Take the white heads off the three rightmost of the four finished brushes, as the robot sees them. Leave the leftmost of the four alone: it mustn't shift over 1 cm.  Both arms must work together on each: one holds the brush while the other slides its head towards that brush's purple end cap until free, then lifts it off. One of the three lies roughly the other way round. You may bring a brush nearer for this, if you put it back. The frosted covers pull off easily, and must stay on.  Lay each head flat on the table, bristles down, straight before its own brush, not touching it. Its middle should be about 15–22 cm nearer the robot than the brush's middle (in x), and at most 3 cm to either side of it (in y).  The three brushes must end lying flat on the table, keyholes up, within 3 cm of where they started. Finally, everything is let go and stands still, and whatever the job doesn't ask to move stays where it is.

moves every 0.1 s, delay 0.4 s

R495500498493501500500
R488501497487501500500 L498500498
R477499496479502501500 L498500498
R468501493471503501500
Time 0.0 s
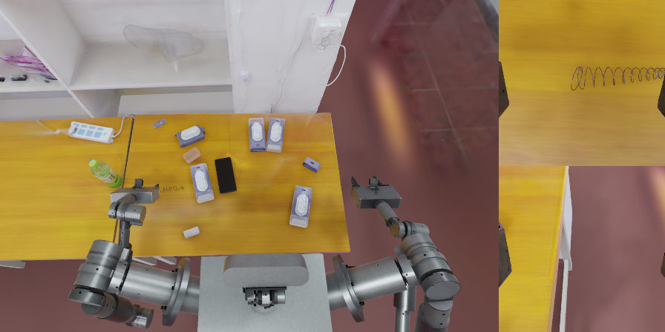C566 R613775362498560580600500502078e615757218 L392779354497583555600500505078e391769239

R459498493472504501500
R453497493475504501500
R453501493486504501500
R452503493495504501500
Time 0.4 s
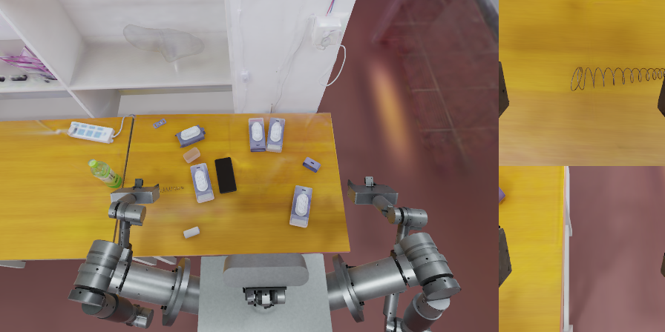C566 R607777358501580561600500498078e612766236 L392779354497583555600500505078e391770239

R453509489502504499500
R454510490509504498500
R454511489515504497500
R455512489519504496500
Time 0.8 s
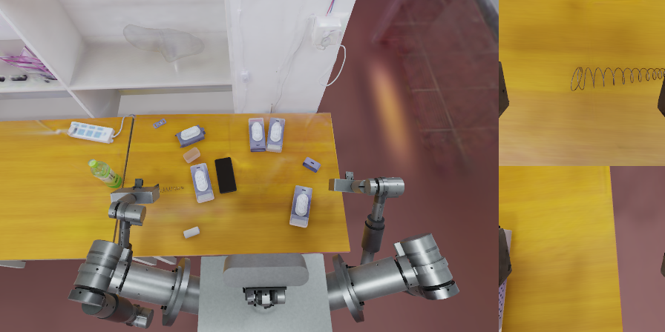C566 R588777353503594534600500490078e603774269 L392779354497583555600500505078e391770239

R460511489519503495500
R464511490518502495500
R475508494513501496500
R485505496508500497500
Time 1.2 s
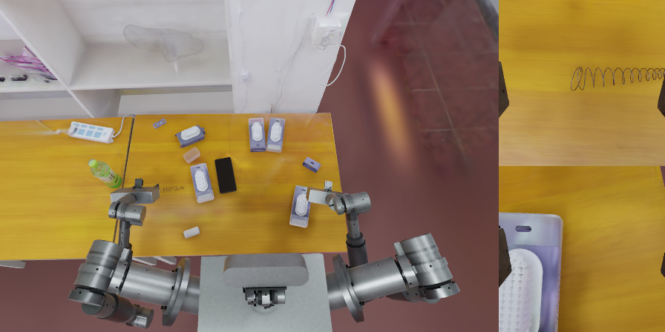C566 R566781348509584553598501480078e601773253 L392779354497583555600500505078e391770239

R492503498504500499500
R496501500
R498501501
R498501500
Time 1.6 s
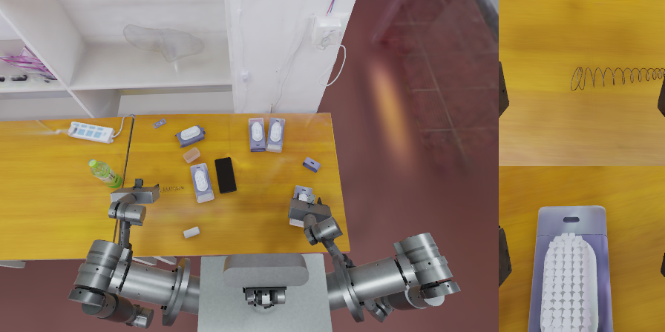C566 R557784345516573567597501476078e606771242 L392779354497583555600500505078e391770239

R498501500
R497501501
hold
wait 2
R499506498
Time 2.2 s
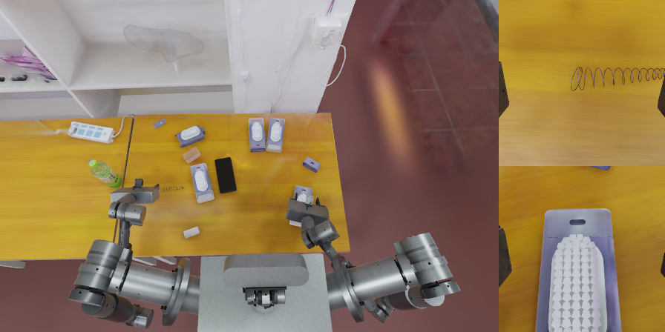C566 R555785345516571568597501477078e607771242 L392779354497583555600500505078e391770239

R498511497
R496520495500499499500
R494527493
R496523494500499499500
R497516496
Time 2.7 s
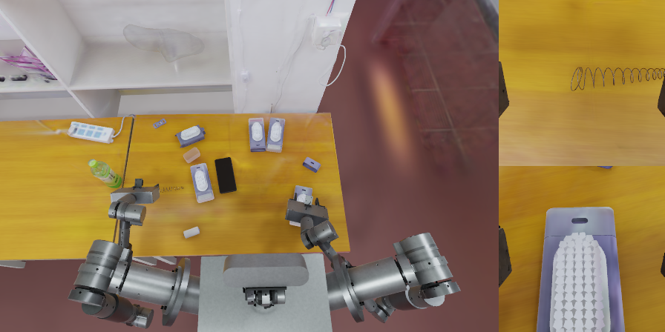C566 R555786344516571569597501477078e608771242 L392779354497583555600500505078e391770239

R499508498
hold
hold
hold
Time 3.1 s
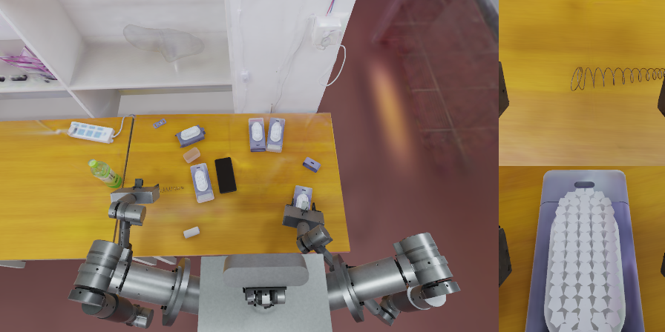C566 R553796342516571569598500478078e611770240 L392779354497583555600500505078e391770239

R499502499 L504499501502501500500
R499505498500499501500 L508497502503502500500
R500510498 L517494503506506500500
R501514499 L525492505509508500500
R500516500 L530491505510511499477
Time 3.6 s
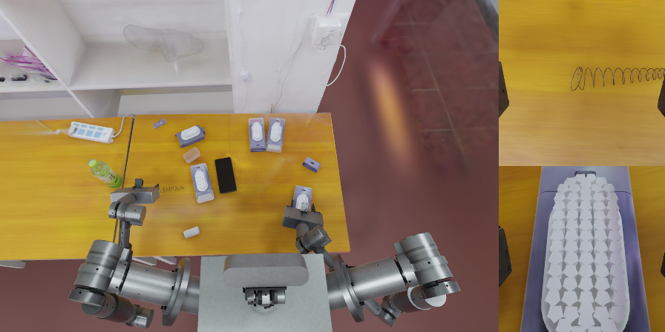C566 R553797342516571569598499478078e612770239 L392779354497583556600500505078e392769238

R500517500 L534490506511514498477
R501514500 L535490505512516497493
R501510500 L535491505512517497500
R500504499500500500477 L534492505510518496500
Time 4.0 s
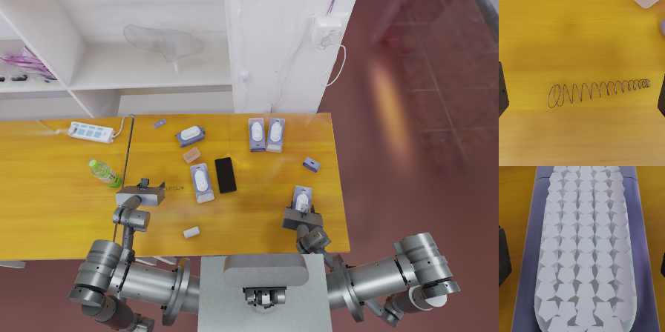C566 R553802341515570570598500479078e615770239 L402775357505575566600501492063e394766230

R499501499500500500477 L534492506510520496500e465490497
R500500500500500500481 L534492507510521495500
R500500500500500500481 L534493506509522494500
R500493500500500500481 L534492506509523494500
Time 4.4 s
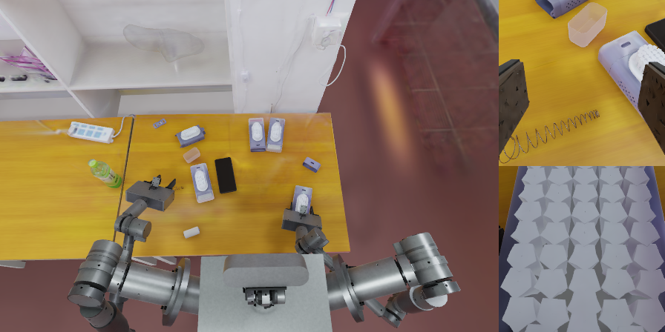C566 R553806342515570569598500479076e616770238 L416771360524563574595500469057e391762222

R500486500 L534492506508523493500
R498475501500498499490 L534493506507524492500
R496464502501497499490 L535493507506525492500
R487466507501490501490 L535493507505526492500
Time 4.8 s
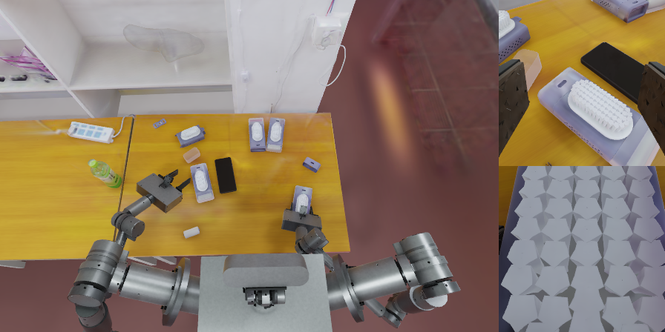C566 R553806341515571569598500479074e615770238 L434767363557547568576500436057e370757228

R479471511501482501490 L535492507504526492500
R470481515502475501490 L535492508503527491500
R462490518503469502490 L536492507503528491500
R460493519503466502490 L536493507501528492500
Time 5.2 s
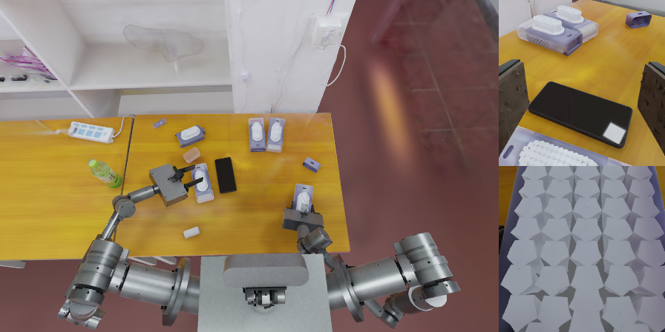C566 R550794341509571570599500487074e615770240 L450765365584533544547500411057e356756248

R460494520503466502490 L537493507500529493500
R461493520504466502490 L535494505500525494500
R460493519504466502490 L533494503500521495500
R460494520503466501490 L528497500500514497500
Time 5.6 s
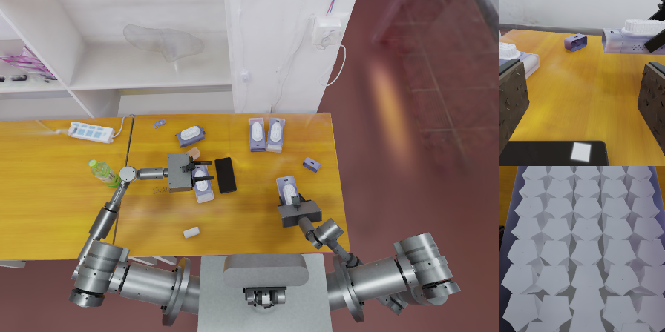C566 R536789347480569570597503525074e623771251 L462764367597522511512500401057e358759274

R460493521503466502490 L523499499501507499500
R464492519503470502490 L515499497501503499500
R469493517503474501490 L508500498
R478495511502481501490 L503500499
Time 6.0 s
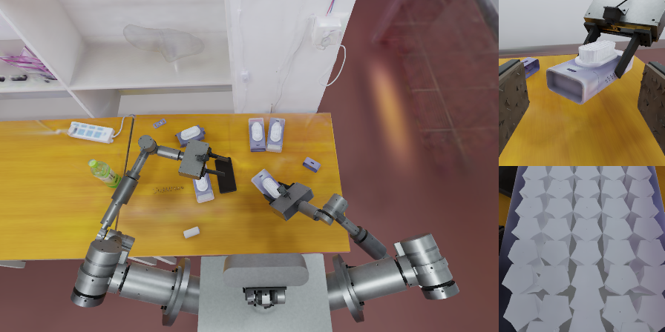C566 R518786354444564553571503571074e636769277 L475763370596515478478500402057e370758301

R487497508501489501490 L501500499
R494499504500495500490
R498499501
hold
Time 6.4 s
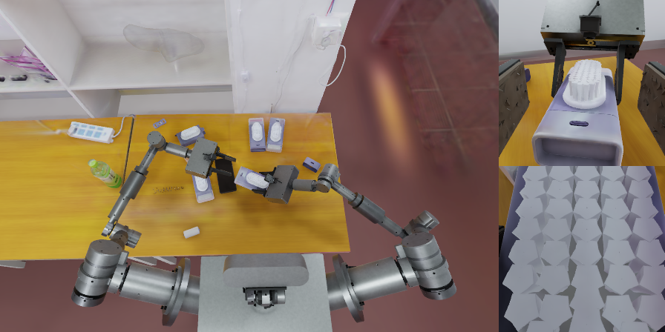C566 R504783362426561527535500594074e641761304 L481762369596513474473501404056e374758305

hold
hold
L506504498
L511508496
